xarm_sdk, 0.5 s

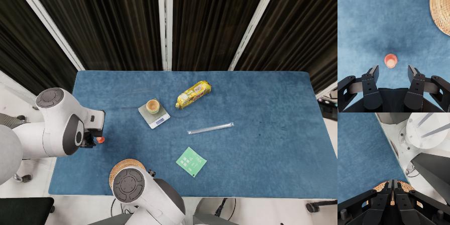R 205 59 82, 2 0 -100, -89 46 -1, 1. L 404 279 76, -2 0 -100, -100 0 2, 52. Camera 174 -29 843, 40 1 -92, 0 -100 -1
right.set_servo_cartesian([204.5, 58.6, 82.2, -179.2, 0.6, -117.5])
right.set_gripper_position(15)
left.set_servo_cartesian([403.6, 279.0, 75.7, 179.0, 0.1, -90.0])
left.set_gripper_position(517)

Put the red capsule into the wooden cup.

right.set_servo_cartesian([198.8, 55.0, 55.3, -180.1, 0.0, -118.7])
right.set_gripper_position(0)
left.set_servo_cartesian([407.6, 282.3, 76.5, 179.8, 0.1, -90.4])
left.set_gripper_position(519)
